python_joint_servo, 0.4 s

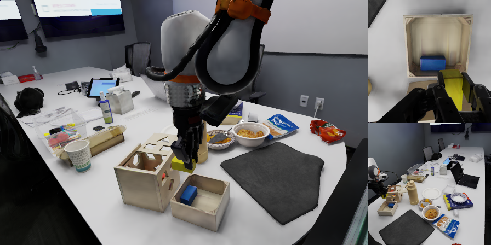R joints 22 16 7 -142 -9 159 17, 414 244 167, 2 0 -100, -33 95 -1, 28. Camera 68 550 495, 69 -59 -42, -68 -73 -9
arm.servo_j([0.391, 0.284, 0.125, -2.471, -0.151, 2.781, 0.300])
arm.gripper.move(0.028)

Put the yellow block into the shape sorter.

arm.servo_j([0.479, 0.315, 0.053, -2.256, -0.052, 2.584, 0.853])
arm.gripper.move(0.000)
